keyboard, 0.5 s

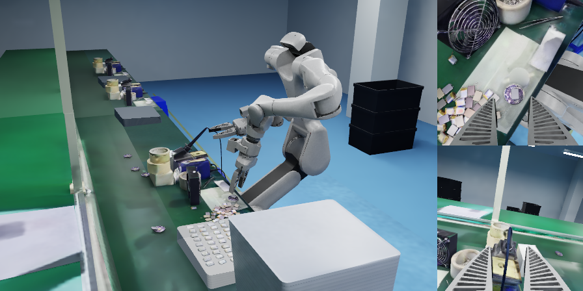R -24 662 1986, -94 17 -30, -33 -18 93, 59. L 75 799 1666, -25 96 16, 57 1 82, 59. Camera 865, 0 34 94, 100 0 0

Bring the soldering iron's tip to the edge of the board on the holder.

R> a38 f6 s13 x35 L> d15 r9 s8 i3 e1 j4
